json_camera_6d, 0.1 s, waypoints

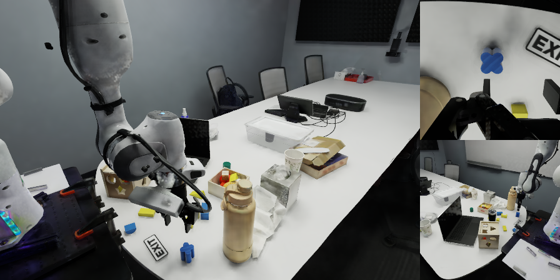R -95 252 663, 4 90 43, -91 -15 39, 65. Camera 629, -2 -90 -44
{"arm": {"position": [-0.095, 0.252, 0.663], "rotation": [-0.414, 0.406, -0.814, -0.909, -0.149, 0.388], "gripper": 0.065}}

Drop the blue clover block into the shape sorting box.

{"arm": {"position": [-0.075, 0.279, 0.662], "rotation": [-0.410, 0.399, -0.820, -0.912, -0.160, 0.378], "gripper": 0.064}}
